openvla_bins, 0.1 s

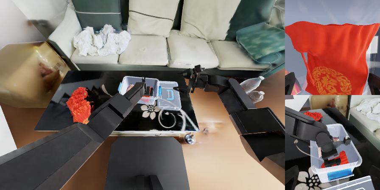R 195 -78 514, -90 -12 41, 33 -82 48, 99. L 20 -10 760, 19 28 94, 98 3 -20, 98. Base. Camera 696, -1 -50 -86

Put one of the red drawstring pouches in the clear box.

128 128 128 128 128 128 253 128 128 128 128 128 128 255 128 128 128
